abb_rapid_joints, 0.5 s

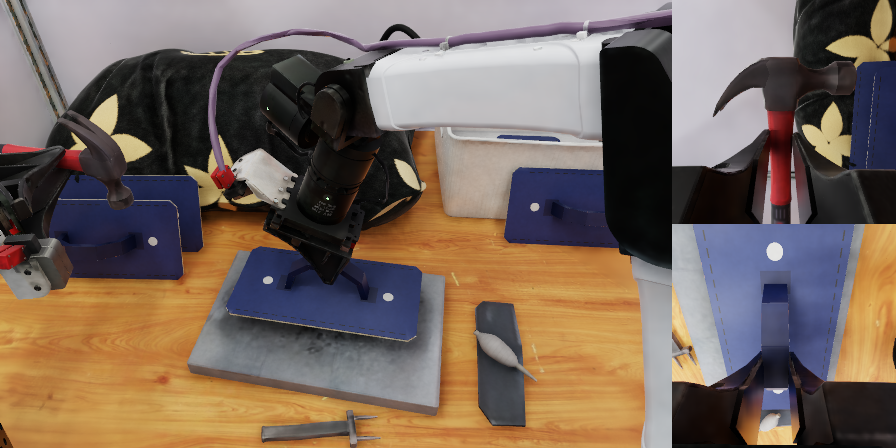R joints 48 112 92 -53 -10 -32, 268 10 100, 6 34 -94, 99 -15 0, 20. L joints 31 47 14 32 72 90, 283 298 237, 75 -66 -1, -2 -1 -100, 22. Camera -155 -23 549, 75 4 -67, 3 -100 -2
T_ROB_R: MoveAbsJ [48.1,112.5,92.1,-52.6,-9.9,-31.9], vmax, fine, tool0;
T_ROB_R: g_MoveTo 19.8;
T_ROB_L: MoveAbsJ [31.0,47.3,14.4,31.5,72.3,90.4], vmax, fine, tool0;
T_ROB_L: g_MoveTo 22.4;

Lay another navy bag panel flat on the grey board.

T_ROB_R: MoveAbsJ [48.6,114.3,88.2,-48.5,-9.4,-31.1], vmax, fine, tool0;
T_ROB_R: g_MoveTo 0.0;
T_ROB_L: g_MoveTo 0.0;
